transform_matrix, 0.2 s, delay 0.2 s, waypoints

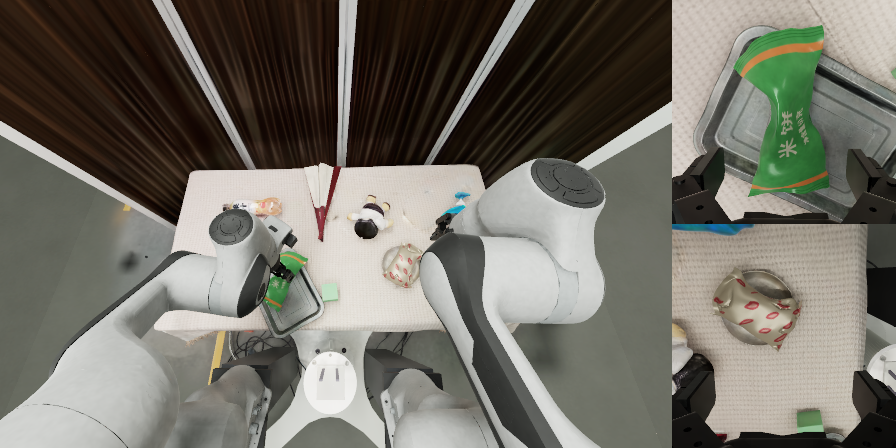R 329 -248 318, 1 2 -100, -100 2 -1, 85. L 333 153 161, 1 1 -100, -53 -85 -2, 77. Camera 182 -19 861, 38 0 -92, 2 -100 1
right matrix: -0.018 -1.000 0.014 0.329 -1.000 0.019 0.019 -0.248 -0.019 -0.014 -1.000 0.318; gripper: 0.085
left matrix: 0.846 -0.533 0.012 0.333 -0.533 -0.846 0.010 0.153 0.005 -0.016 -1.000 0.161; gripper: 0.077

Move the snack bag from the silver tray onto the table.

left matrix: 0.901 -0.434 0.005 0.330 -0.434 -0.901 0.002 0.143 0.004 -0.004 -1.000 0.137
